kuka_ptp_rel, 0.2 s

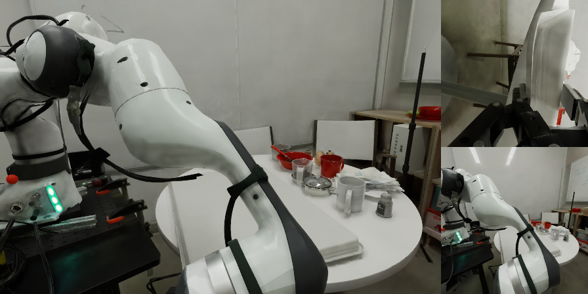R joints -61 75 -16 -72 52 78 -76, 296 -392 26, 37 86 -36, 10 35 93, 42. Camera 63 -800 459, 50 82 -28, 84 -53 -5

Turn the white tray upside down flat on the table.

PTP_REL {A1 -0.06, A2 0.03, A3 0.10, A4 0.07, A5 -0.06, A6 0.03, A7 0.05}
GRIP(0.3)
